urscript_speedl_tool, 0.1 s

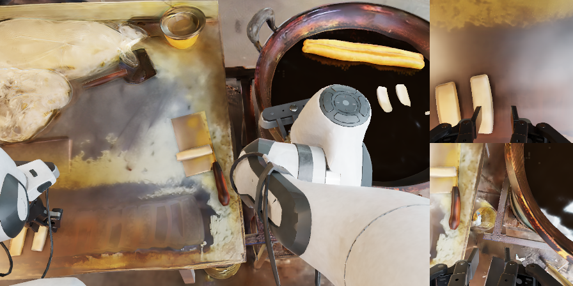R 156 776 341, -5 99 16, 97 0 25, 38. L -415 936 262, 0 100 -8, 100 -1 -4, 42. Camera 970, 0 88 47, 100 0 0

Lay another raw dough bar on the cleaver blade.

speedl(in_tool([0.000, 0.000, 0.000, 0.00, 0.00, 0.00]), a=5) # right
rq_move(148) # right
speedl(in_tool([-0.003, 0.001, 0.020, 0.05, -0.01, -0.01]), a=5) # left
rq_move(136) # left
